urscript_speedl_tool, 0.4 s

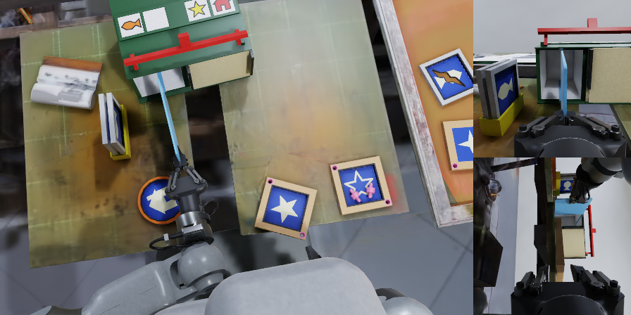R 168 1147 63, -49 0 87, 1 -100 0, 36. L -135 1087 289, -25 22 94, 97 0 26, 4. Camera 1153, 0 97 24, 100 0 0

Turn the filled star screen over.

speedl(in_tool([-0.004, 0.004, 0.051, 0.00, 0.00, 0.00]), a=5) # right
rq_move(148) # right
speedl(in_tool([0.000, 0.000, 0.000, 0.00, 0.00, 0.00]), a=5) # left
rq_move(255) # left
